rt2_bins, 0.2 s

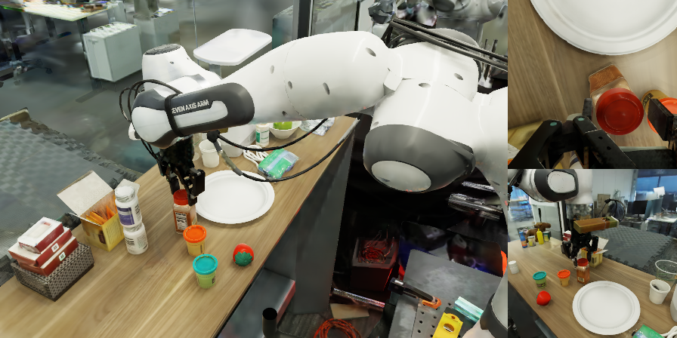R 700 37 102, -2 -2 -100, -97 25 1, 53. Camera 201 630 702, 39 -72 -57, -88 -47 0

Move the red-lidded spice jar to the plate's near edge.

0 128 128 128 129 127 128 217
